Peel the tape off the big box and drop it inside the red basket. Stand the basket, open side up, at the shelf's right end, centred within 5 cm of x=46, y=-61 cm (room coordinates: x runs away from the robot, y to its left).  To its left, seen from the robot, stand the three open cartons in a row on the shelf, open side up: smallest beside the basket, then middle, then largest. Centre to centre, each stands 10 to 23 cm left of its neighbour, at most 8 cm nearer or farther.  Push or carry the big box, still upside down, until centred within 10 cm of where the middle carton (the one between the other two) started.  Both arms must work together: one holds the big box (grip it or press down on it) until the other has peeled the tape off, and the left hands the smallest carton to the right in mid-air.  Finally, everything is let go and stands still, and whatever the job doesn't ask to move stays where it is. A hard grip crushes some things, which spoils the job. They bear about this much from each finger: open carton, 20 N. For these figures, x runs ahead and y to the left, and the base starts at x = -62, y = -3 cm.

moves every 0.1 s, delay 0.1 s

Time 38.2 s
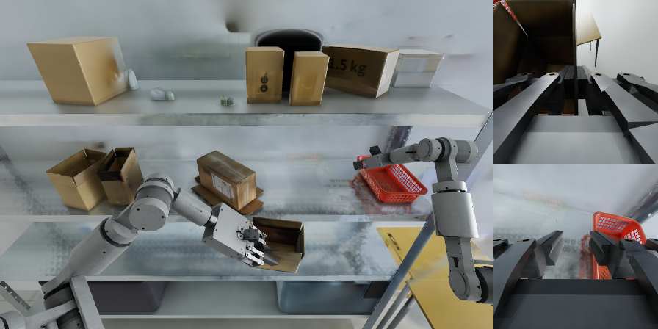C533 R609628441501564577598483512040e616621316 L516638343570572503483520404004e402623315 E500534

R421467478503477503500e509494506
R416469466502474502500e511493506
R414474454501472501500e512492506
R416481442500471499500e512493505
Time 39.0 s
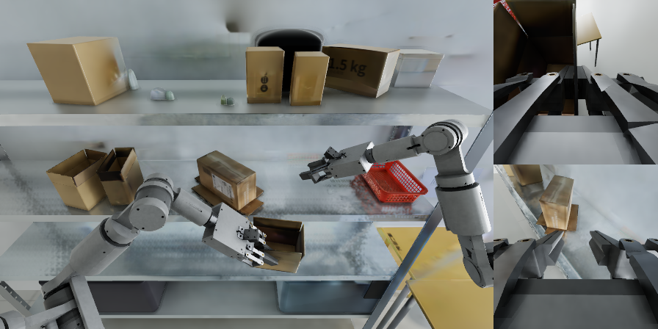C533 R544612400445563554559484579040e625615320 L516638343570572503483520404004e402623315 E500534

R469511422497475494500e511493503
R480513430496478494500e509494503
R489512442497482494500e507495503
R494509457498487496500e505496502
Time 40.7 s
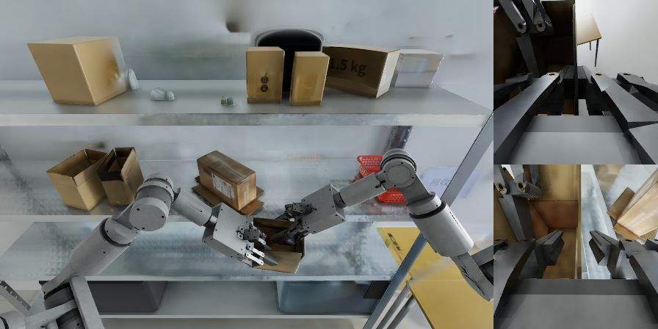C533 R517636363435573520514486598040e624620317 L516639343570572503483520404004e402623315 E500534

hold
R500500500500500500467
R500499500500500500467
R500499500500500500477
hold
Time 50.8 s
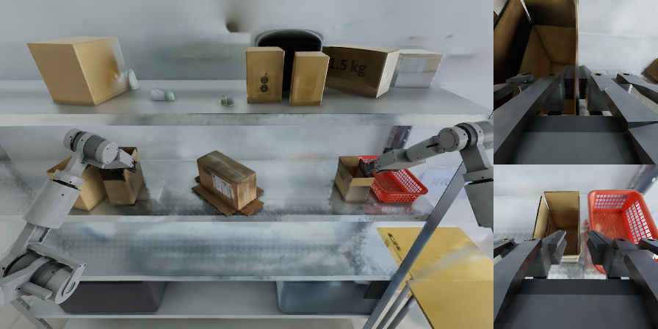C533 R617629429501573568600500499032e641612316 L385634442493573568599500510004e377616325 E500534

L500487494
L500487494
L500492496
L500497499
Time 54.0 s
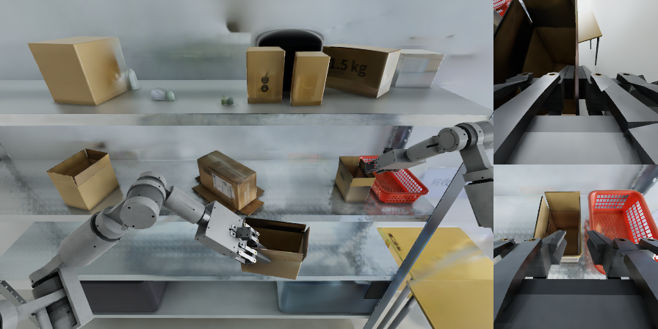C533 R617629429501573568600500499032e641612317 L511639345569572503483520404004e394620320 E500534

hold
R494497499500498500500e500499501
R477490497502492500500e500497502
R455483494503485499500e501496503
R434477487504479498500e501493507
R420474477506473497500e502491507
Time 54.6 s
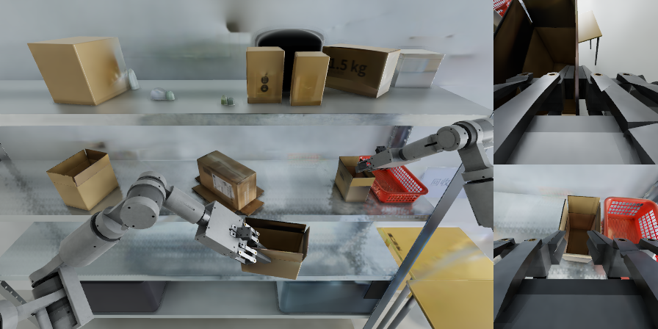C533 R603625427490572569599499515032e642611318 L511639345569572503483520404004e394620320 E500534

R411475464506468496500e503491507
R407479450505465495500e502489509
R410484436504464495500e502488509
R418491425504464494500e503488508
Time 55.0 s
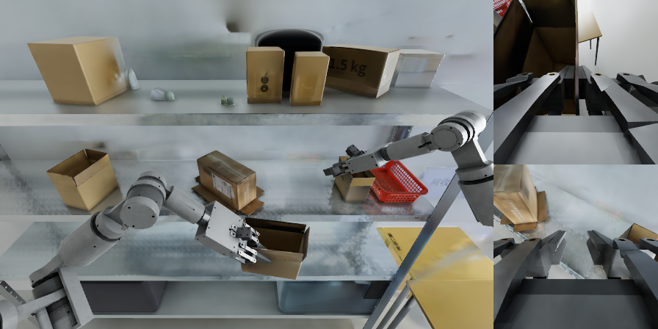C533 R566616410462568563580490559033e643606321 L511639345569572503483520404004e394620320 E500534

R430498418503464494500e504488508
R445504416502466494500e504489507
R460508421501471494500e503490506
R472510432500476494500e502491506
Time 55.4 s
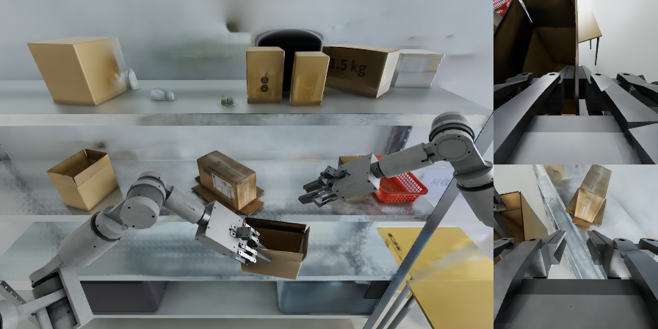C533 R538616376442570540540482590033e644602324 L511639345569572503483520404004e394620320 E500534

R483508448500482496500e501493505
R492504469500490498500e502496502
R497502488500496499500e501498501
hold
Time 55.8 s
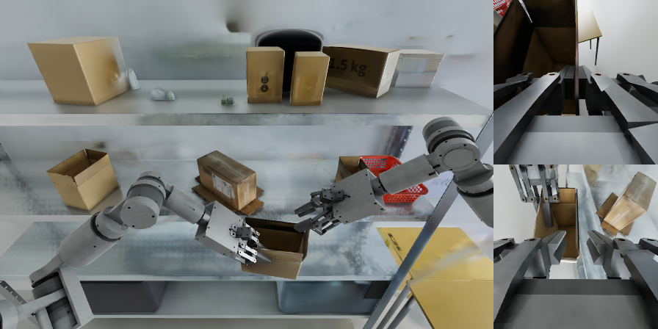C533 R531618357438573527518481596033e645600325 L511639345569572503483520404004e394620320 E500534

hold
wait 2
R486515507499499501500e492510498
R461547518498499502500e477528492
R457559516e474531490
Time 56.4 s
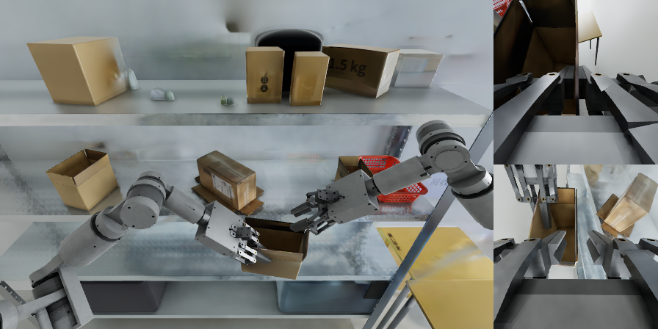C533 R527623360437573526517481597033e643602325 L511639345569572503483520404004e394620320 E500534

R478533505e486517494
R495508500
hold
hold
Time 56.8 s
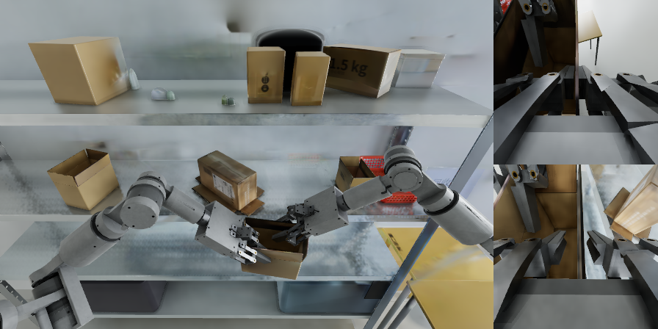C533 R519635363436573525517482597033e637609323 L511639345569572503483520404004e394620320 E500534

hold
R500499500500499500474
R500499500500499500473
R500499500500500500483
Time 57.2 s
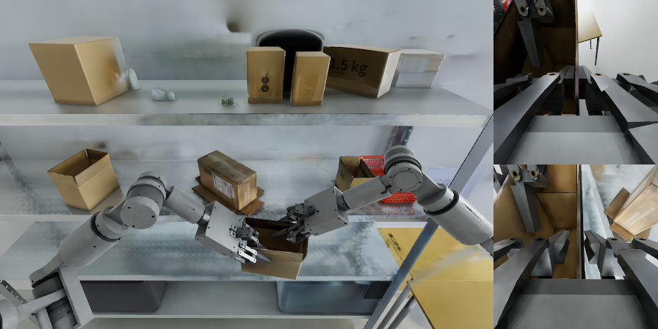C533 R519635363436573524516482597013e637609323 L511639344569572503483520404004e394620320 E500534

hold
hold
hold
L500499500500500500537
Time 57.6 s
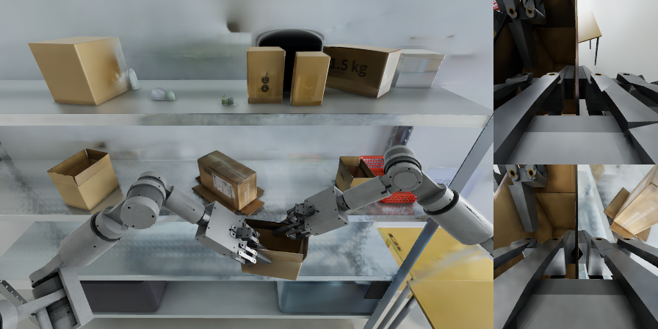C533 R519635363436573525517482597003e637609323 L511639344569572503483520404004e394620320 E500534

L500499501500500500537
L500500501500500500528
L500500500500500500509
hold
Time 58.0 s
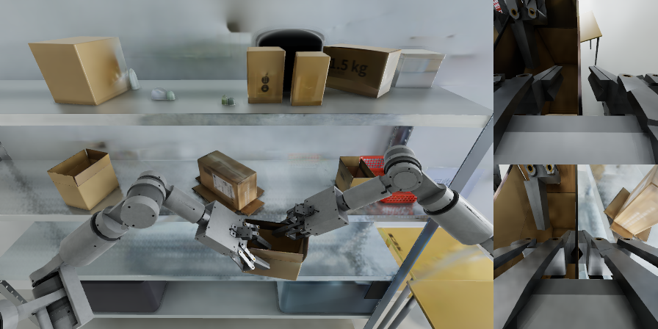C533 R519635363436573524516482597003e637609323 L511639345569572503483520404040e394620321 E500534

hold
L486482499e492494507
L458451497e478482519
L451446496e475479521
L474473498e486488511
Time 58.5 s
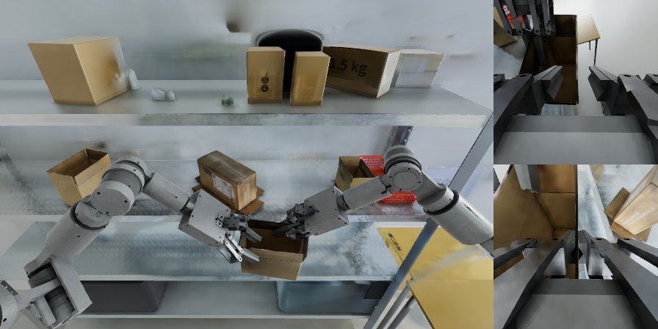C533 R519635363436573524516482597003e637609323 L501626344570572503483520404040e391616324 E500534

L494495500
hold
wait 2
R507497517500506500500e500499500
R526489558498521501500e498498502
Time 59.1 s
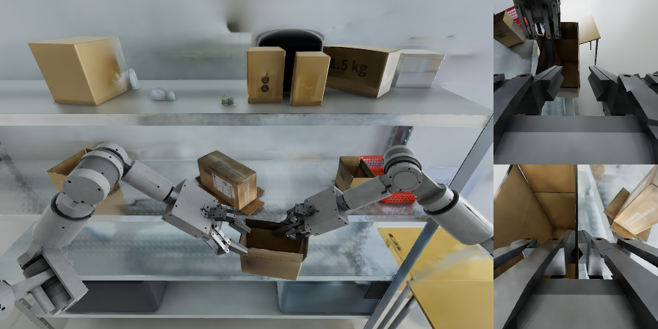C533 R519635364436573525518482597003e637609323 L497622344570572504483521404040e387614327 E500534

R552481596497537503500e497496503
R572477607496544504500e497495504
R577480590495541505500e497495504
R555487555497527504500e498497503
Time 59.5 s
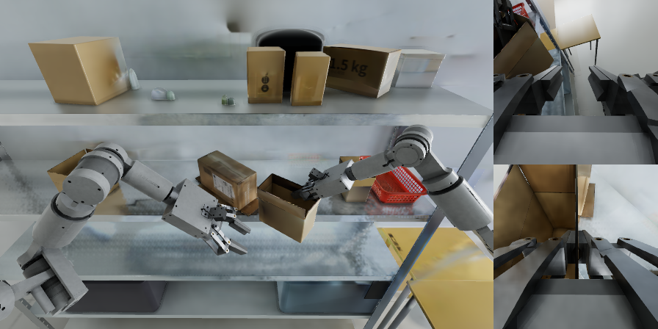C533 R542627401453572551565489575003e636607324 L497622344570572504483521404040e387614327 E500534

R523495521499510501500e499499501
R505499504
hold
hold
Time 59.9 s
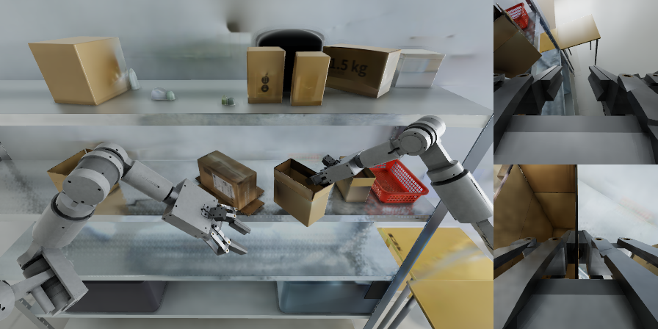C533 R553625410461573557577492563003e635606325 L497622344570572504483521404040e387614327 E500534

hold
R506501508499505501500e498500501
R525505529498517502500e494498503
R547508550497529503500e490496506
R562509557497536503500e487494508
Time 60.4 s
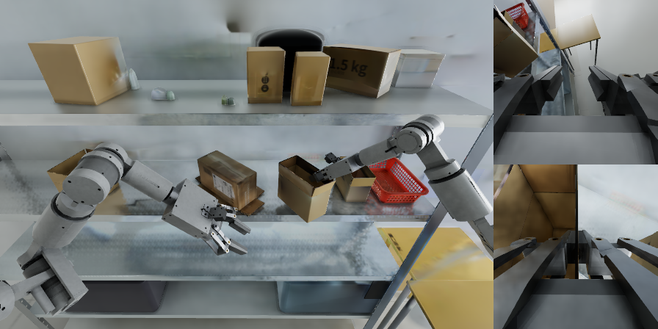C533 R561627418470573561587495549003e634606326 L497622344570572504483521404040e387614327 E500534

R567509552498537502500e486494509
R560507539500531502500e488495507
R539504523501520501500e493497504
R515501508500508500500e497498502
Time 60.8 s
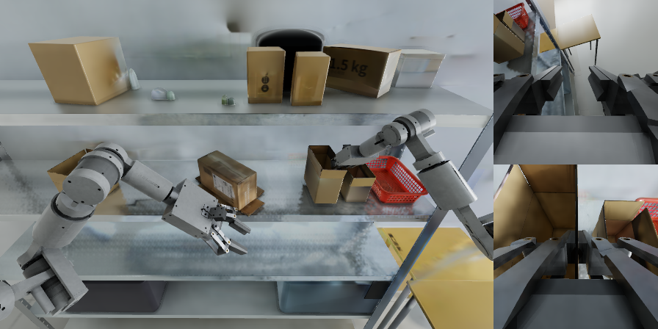C533 R586630437499574567600500502003e629604329 L497622344570572504483521404040e387614327 E500534

R502500501
R500500500
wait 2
R500504500e501502498
R499512500e501506496
R498512500e501507495
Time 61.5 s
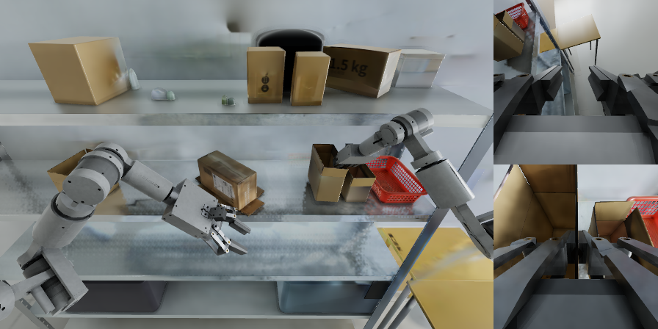C533 R588631439501574568600500498003e628604329 L497622344570572504483521404040e387614327 E500534

R499507499e501504497
hold
hold
hold
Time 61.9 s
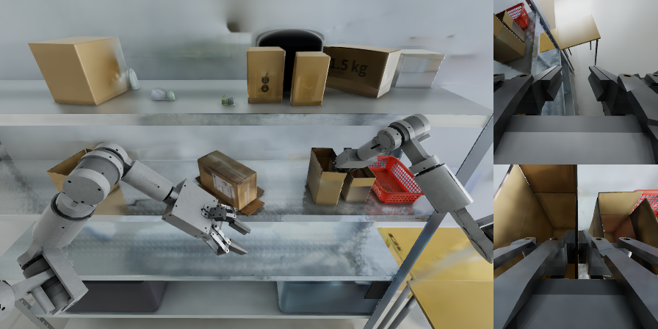C533 R587634438501574567600500498003e629605328 L497622344570572504483521404040e387614327 E500534

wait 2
R500500500500500500531
R500500500500500500531
R500500500500500500522
hold
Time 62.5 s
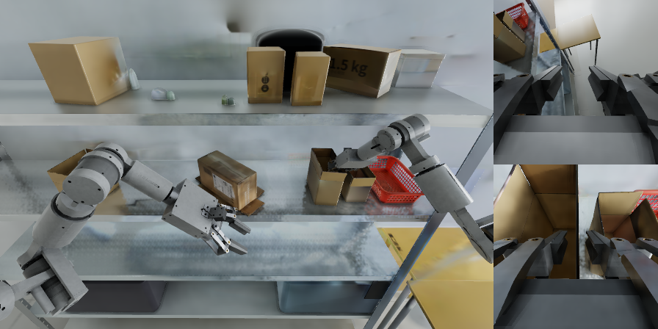C533 R587634438501574567600500498031e629605328 L497622344570572504483521404040e387614327 E500534

hold
hold
R499490493e503498501
R498468476e506493503
R500454462e509489504
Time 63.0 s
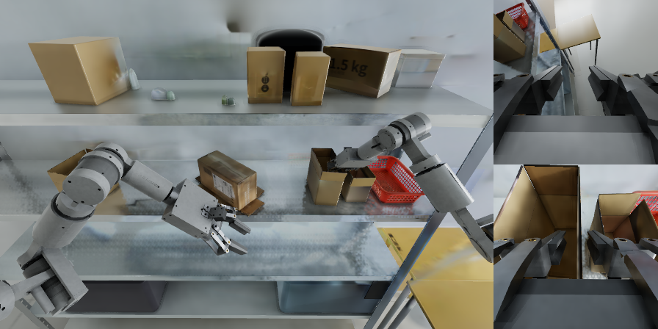C533 R587631435501574567600500499033e629605328 L497622344570572504483521404040e387614327 E500534

R502463468e508491503
R502484486e504496501
R501497497
hold
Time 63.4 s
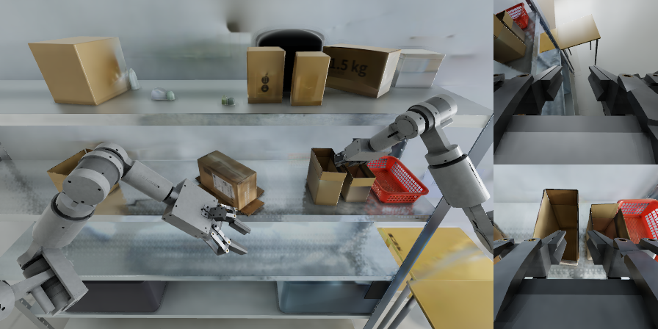C533 R587619426501573568600500499033e631602330 L497622344570572504483521404040e387614327 E500534

hold
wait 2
L494499510500497500500e497500500
L477497538499489499500e487500499
L452496573498478499500e475501498
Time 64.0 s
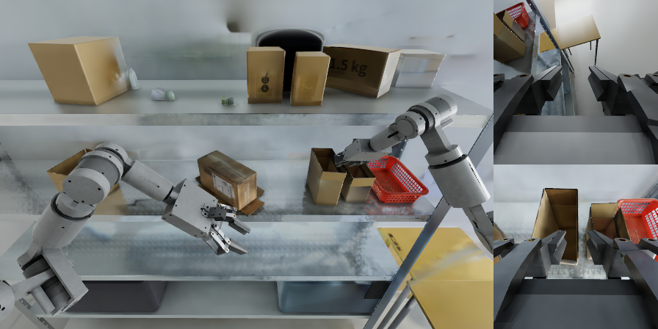C533 R587619426501573568600500499033e631602330 L496621347570571505486520403040e386614327 E500534

L421495600497469499500e466501496
L389495612496462498500e458500493
L359496611495457498500e452500490
L411498561497474499500e471499493
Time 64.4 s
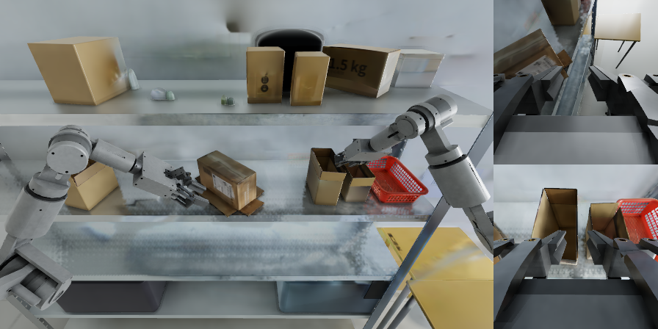C533 R587619426501573568600500499033e631602330 L459619389562571534534515407040e372614325 E500534

L400498550497474498500e471499491
L350498559496463497500e460498487
L393499538497474498500e472497490
L400500521497477497500e475497490
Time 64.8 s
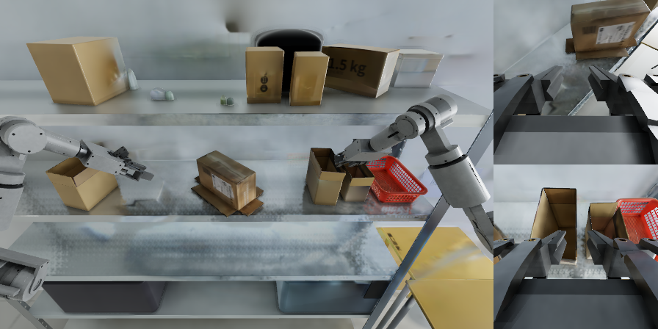C533 R587619426501573568600500499033e631602330 L409618414543572555572509431040e357613321 E500534

L366499518496469496500e468495487
L358498508496468496500e466493486
L396499497497476497500e476495489
L438499495498486498500e486497493
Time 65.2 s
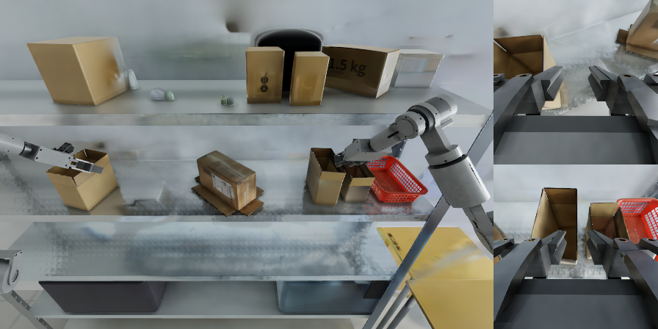C533 R587619426501573568600500499033e631602330 L360618421524573564593502464040e346612317 E500534

L477500498500495499500e495499497
L496500500
hold
hold
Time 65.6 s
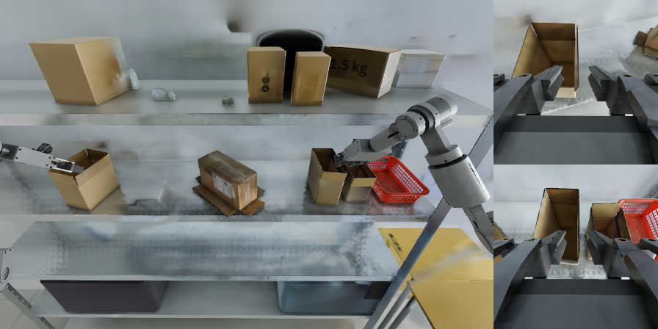C533 R587619426501573568600500499033e631602330 L349618420519573566596500472040e343611315 E500534

hold
L502510510e504501502
L507534531e513506504
L511553543e520509505
L510547533e517508504
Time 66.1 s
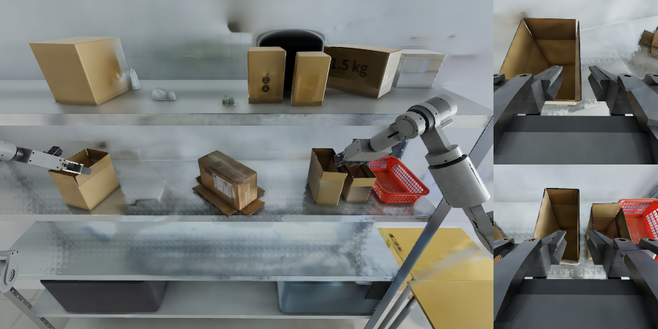C533 R587619426501573568600500499033e631602330 L351627428519573566596500472040e346613316 E500534

L505522514e508503503
L502504503
hold
hold
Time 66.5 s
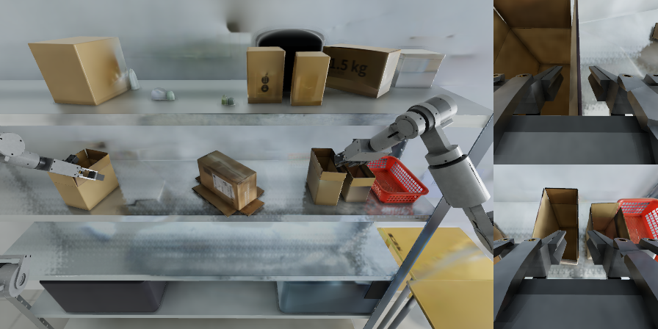C533 R587619426501573568600500499033e631602330 L354637434520573565596499472040e350615316 E500534

hold
L499500500500501500466
L499500500500501500466
L500500500500500500476
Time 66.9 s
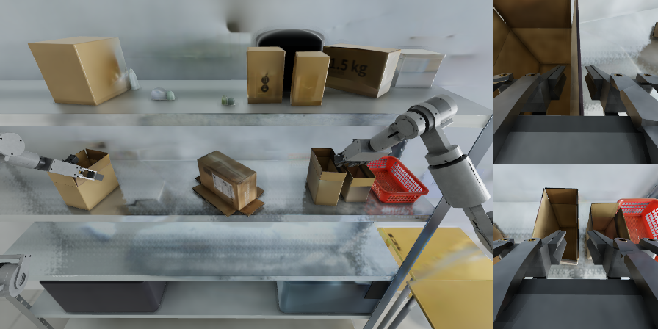C533 R587619426501573568600500499033e631602330 L353637434520573565596500471020e350615316 E500534

hold
hold
hold
hold
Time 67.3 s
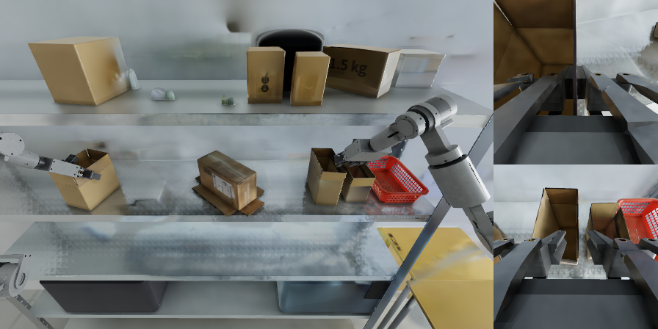C533 R587619426501573568600500499033e631602330 L353637434519573565596500472003e350615316 E500534

L500495497
L500489494
L500487493
L500487494
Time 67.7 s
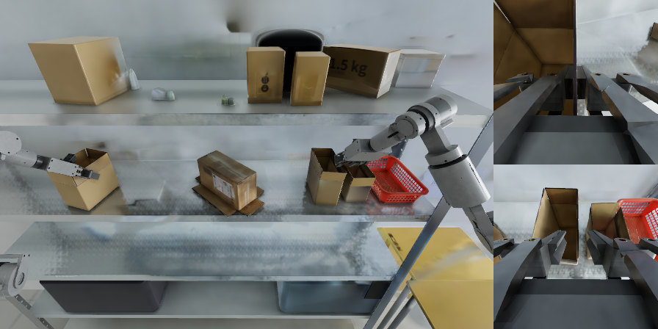C533 R587619426501573568600500499033e631602330 L353634432520573565596500471003e349614316 E500534

L500492496
L500496499
hold
hold
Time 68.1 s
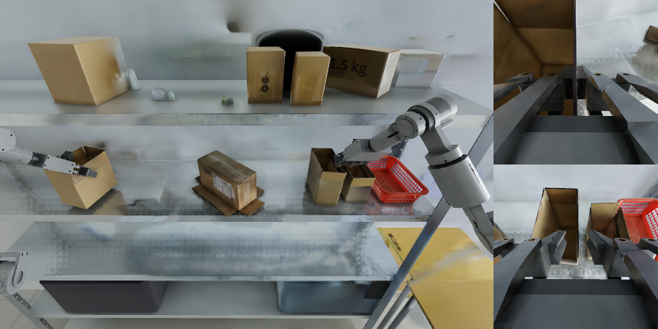C533 R587619426501573568600500499033e631602330 L353631431520573565596500471003e349614316 E500534

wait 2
L517499499500503500500e503501501
L562497495501513501500e511505502
L619495483503525501500e522510502
L664496461503536500500e531514501
L605499470501523499500e520508502
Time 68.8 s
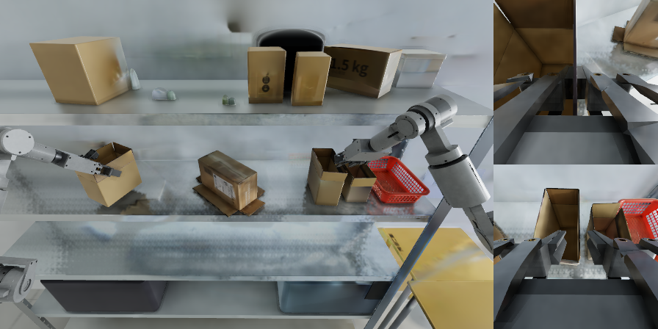C533 R587619426501573568600500499033e631602330 L388628426535571561585502448003e354616317 E500534

L610499451501525499500e523509500
L650496414502537499500e532513498
L603499435501527498500e523509499
L579499433500523498500e520508498
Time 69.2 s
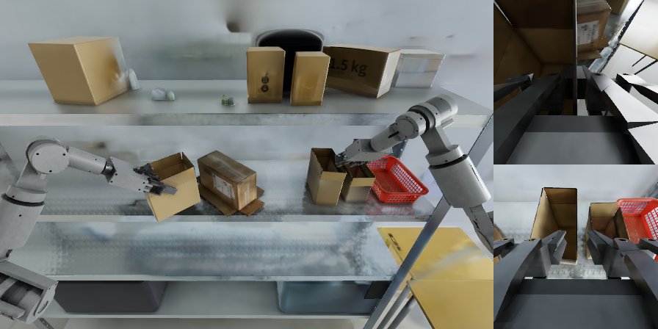C533 R587619426501574568600500498033e631602330 L441628400559569541555502417003e366620317 E500534

L587498415501527499500e523508498
L567498429500522499500e520506498
L524499472500508499500e508502499
L504500495
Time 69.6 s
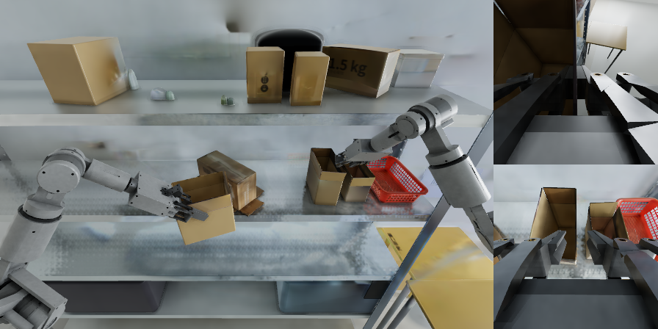C533 R587619426501574568600500498033e631602330 L467627372570568522528502404003e373623316 E500534

hold
hold
hold
L514505493501504501500e509501501
L548518474504513504500e531506499
